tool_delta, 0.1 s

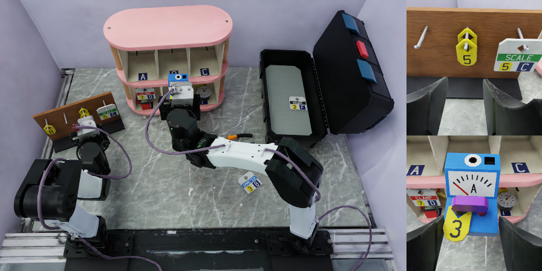R -60 726 573, -10 5 99, 100 1 10, 63. L -363 838 530, -42 3 91, 91 0 42, 41. Camera 961, 2 85 52, 100 -2 0

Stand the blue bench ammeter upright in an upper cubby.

R501490505504500498459 L500500500500500500501
